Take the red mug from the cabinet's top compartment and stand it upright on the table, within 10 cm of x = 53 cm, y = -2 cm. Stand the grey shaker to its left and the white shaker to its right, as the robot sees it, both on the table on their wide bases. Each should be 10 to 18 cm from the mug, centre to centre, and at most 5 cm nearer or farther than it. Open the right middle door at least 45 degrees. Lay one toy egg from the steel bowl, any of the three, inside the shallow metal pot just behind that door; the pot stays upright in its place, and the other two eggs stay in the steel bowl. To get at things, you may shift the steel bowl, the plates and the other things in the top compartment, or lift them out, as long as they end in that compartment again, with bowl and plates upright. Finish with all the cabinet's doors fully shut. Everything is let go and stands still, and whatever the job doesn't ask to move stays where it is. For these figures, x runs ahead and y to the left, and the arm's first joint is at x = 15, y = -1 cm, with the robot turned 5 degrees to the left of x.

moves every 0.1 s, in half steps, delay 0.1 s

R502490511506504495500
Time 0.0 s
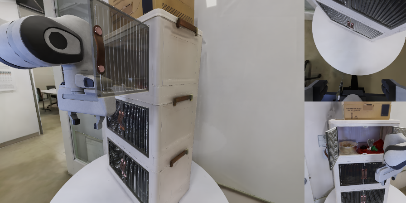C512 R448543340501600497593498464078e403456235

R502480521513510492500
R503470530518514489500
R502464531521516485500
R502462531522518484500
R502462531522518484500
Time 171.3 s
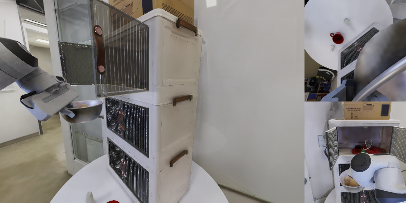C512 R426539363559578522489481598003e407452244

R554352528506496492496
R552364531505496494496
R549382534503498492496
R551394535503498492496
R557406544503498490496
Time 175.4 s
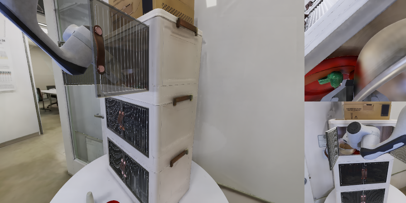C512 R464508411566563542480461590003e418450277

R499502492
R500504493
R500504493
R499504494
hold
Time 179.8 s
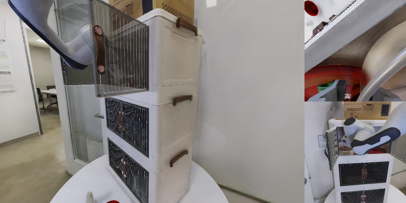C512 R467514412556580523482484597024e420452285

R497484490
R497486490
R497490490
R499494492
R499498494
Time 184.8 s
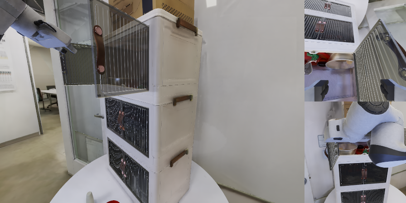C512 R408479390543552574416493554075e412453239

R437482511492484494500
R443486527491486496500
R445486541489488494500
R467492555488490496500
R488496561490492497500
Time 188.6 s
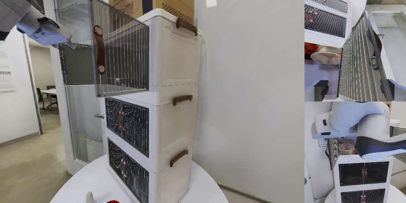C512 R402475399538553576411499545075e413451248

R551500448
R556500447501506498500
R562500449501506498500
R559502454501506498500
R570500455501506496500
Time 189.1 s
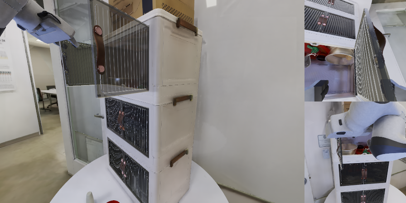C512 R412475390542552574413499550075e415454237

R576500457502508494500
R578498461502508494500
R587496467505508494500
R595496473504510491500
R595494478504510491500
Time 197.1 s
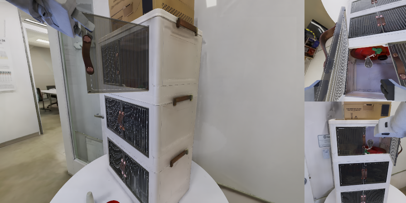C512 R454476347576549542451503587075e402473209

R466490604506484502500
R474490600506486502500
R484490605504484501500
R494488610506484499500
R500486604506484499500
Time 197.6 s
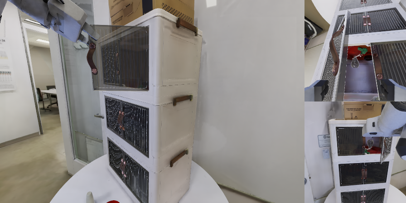C512 R450476363570550551441502581075e405464220

R514486605506484499500
R526486603507484498500
R525486588507488498500
R528488580506488499500
R527488572506490499500
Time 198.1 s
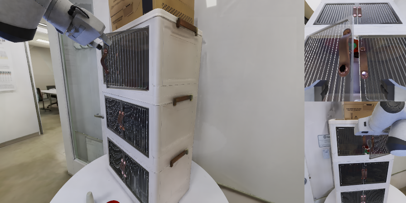C512 R453476379564549559432501574075e409456232

R525486563505490496500
R517486547504494495500
R513486539504494495500
R511484536502496497500
R508484526502496497500
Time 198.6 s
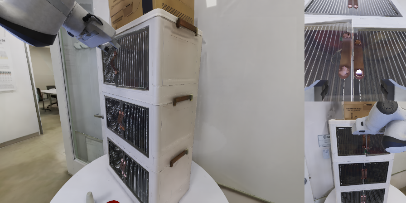C512 R457477387561549562429499570075e412453240

R511484526
R511486526502496494500
R511486526502498494500
R513486527
R515486526
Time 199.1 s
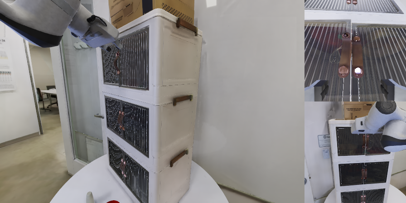C512 R458476390561548563428499570075e412452243

R517486527
R512488524
R509488519
R507488518
R507488518
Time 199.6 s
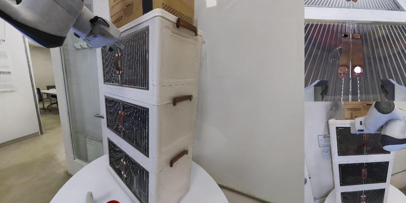C512 R459476391561548563428499570076e413452244

R507488518
R507488518
R507488518
R507488518
R492488504
R478488489
R462488474
R448488462
R444488451
R447490444
R460494450
R464496454
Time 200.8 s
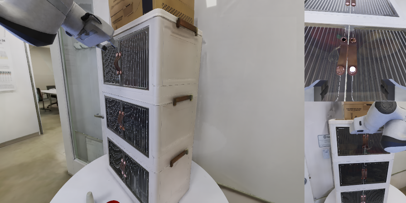C512 R453475388561547564427501568076e411453240

R470498460
R471500466
R469500467
R469498467
R469498467
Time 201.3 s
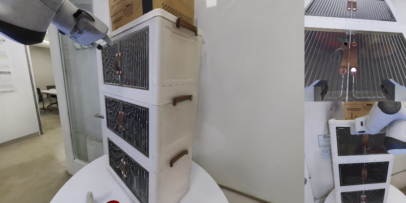C512 R450475384561546564427502568076e410455236

R471496469
R476498472
R481498476
R484498478
R484498481
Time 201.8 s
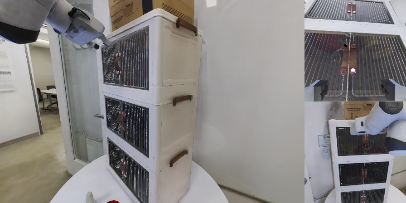C512 R448475382561546564427502568076e410456233

R484498481
R486498482
R491498486
R499498492
R504500498
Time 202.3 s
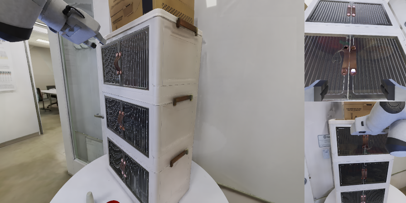C512 R446474380562546564428501569076e411457231

R505502504
R504502505
R500502507
R500500507
R500500507
R500500507
R500500507
R500500507
R500500507
R501500506
R501498506
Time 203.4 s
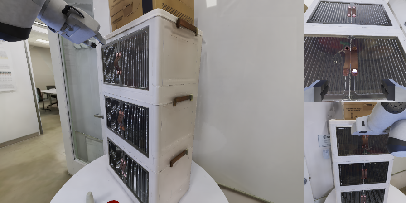C512 R446475379562547564428500570076e411457230

R501496506
R501496506
R500494503
R500494503
R500496503
hold
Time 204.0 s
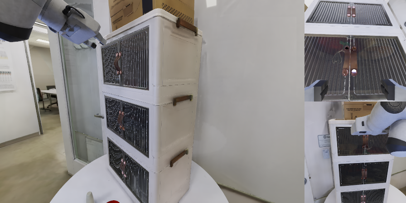C512 R446475380561547564428500569076e411457231

hold
hold
hold
hold
hold
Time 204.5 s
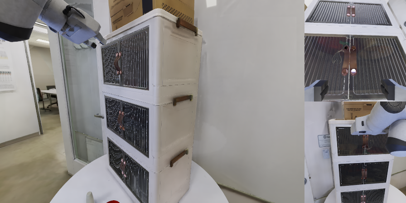C512 R446475380561547564428500569076e411457231

hold
hold
hold
hold
hold
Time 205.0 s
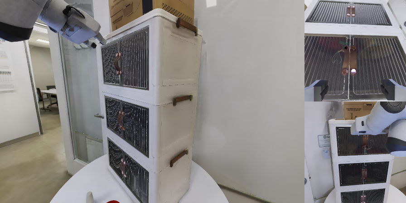C512 R446475380561547564428500569076e411457231

hold
hold
hold
hold
hold
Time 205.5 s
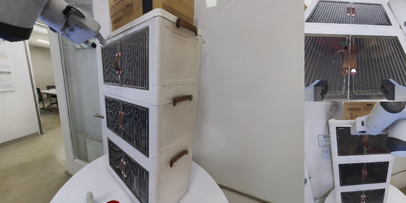C512 R446475380561547564428500569076e411457231

done
